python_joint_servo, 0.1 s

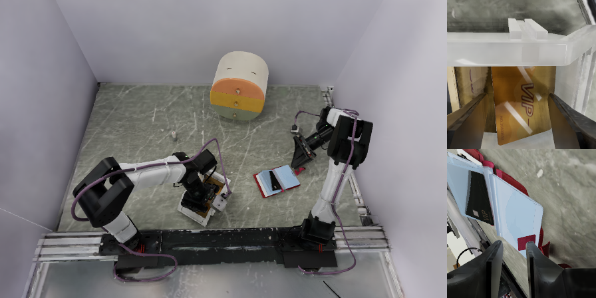R joints -17 134 94 -87 -39 -50, 289 -303 37, -27 74 -61, 20 -58 -79, 23. L joints -50 92 52 -45 26 67, 131 74 31, -29 -34 -89, -86 49 9, 51. Camera -175 35 938, 51 -5 -86, -3 -100 4
right.servo_j([-0.290, 2.341, 1.637, -1.525, -0.684, -0.866])
right.gripper.move(0.023)
left.servo_j([-0.880, 1.608, 0.901, -0.782, 0.453, 1.175])
left.gripper.move(0.051)

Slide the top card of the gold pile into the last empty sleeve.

right.gripper.move(0.024)
left.servo_j([-0.891, 1.582, 0.910, -0.744, 0.420, 1.175])
left.gripper.move(0.052)
